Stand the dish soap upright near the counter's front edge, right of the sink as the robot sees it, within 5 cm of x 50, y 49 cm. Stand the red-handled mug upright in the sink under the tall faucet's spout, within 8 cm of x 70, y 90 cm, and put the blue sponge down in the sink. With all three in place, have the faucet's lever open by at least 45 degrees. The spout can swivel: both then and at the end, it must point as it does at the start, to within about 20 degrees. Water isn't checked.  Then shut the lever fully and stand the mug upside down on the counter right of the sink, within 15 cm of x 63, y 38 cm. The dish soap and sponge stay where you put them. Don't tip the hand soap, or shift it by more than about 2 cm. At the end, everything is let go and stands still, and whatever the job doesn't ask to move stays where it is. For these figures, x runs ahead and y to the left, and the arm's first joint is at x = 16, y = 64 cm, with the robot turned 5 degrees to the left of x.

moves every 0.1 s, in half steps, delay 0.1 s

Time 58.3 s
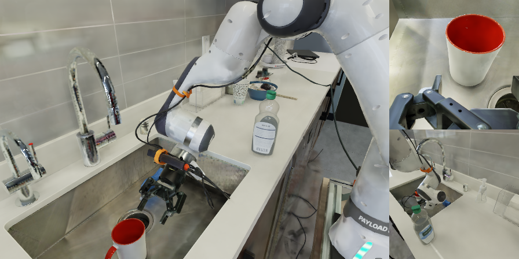C528 R468642366455555430417503556087e553505384

R459544459486500512500
R453548461485500514500
R453542465481502517500
R454534468480502518500
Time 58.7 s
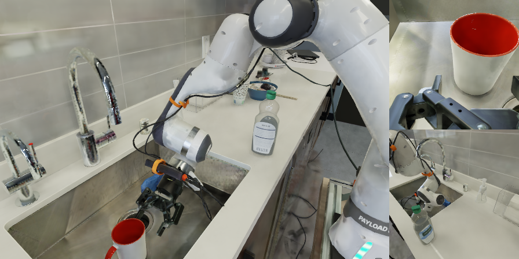C528 R466647359454550427417504555087e550511385

R455526474480504518500
R458518477479504520500
R460512481479504520500
R460508481479504520500
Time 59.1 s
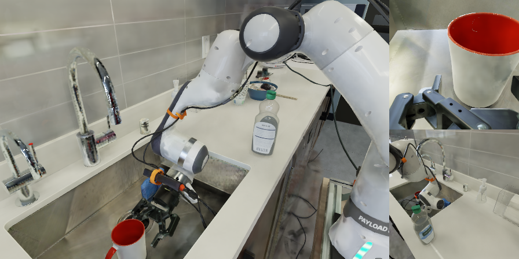C528 R462651354451541423416504555087e547519388

R465508484480504518500
R467508485483504518500
R473506491487504513500
R477504496491502511500
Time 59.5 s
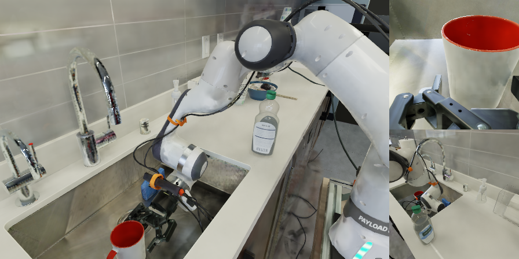C528 R460652351449531420416504555087e546525391

R481500500495502509500
R483498502496502507500
R485498503498502508460
R486498501496502507460
